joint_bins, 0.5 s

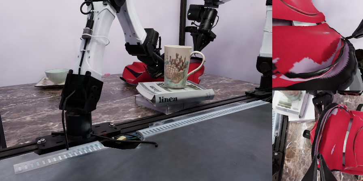R joints 24 88 77 -72 -25 -75, 248 -230 169, -5 45 -89, 99 13 1, 8. L joints -58 117 67 19 15 -35, 254 -83 81, 21 -84 -50, -60 -52 61, 0. Camera -552 563 269, 83 -49 -25, -51 -86 -1

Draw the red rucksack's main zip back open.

129 129 125 132 128 128 0 137 118 115 130 145 135 0
